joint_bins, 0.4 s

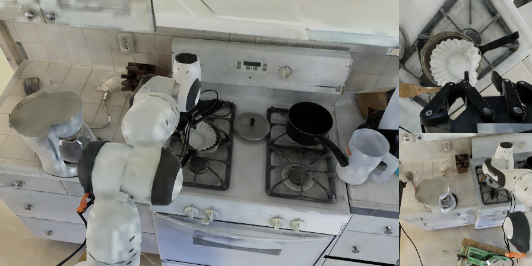R joints 12 19 5 -103 -3 123 -51, 614 176 159, 0 0 -100, -94 35 0, 48. Camera -83 -271 1201, 53 30 -79, 51 -86 1

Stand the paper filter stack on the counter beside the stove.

128 139 127 119 127 148 129 141
